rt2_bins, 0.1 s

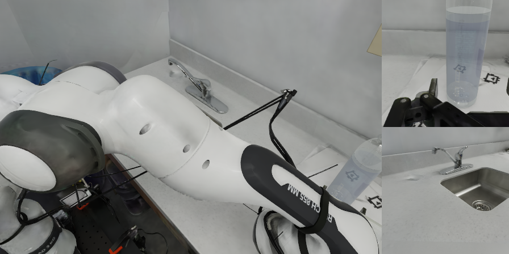R 593 -523 133, 97 5 -22, 5 -100 -1, 88. Camera 103 -477 676, 51 51 -69, 71 -71 0

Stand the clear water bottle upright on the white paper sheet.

0 128 128 128 128 128 128 0
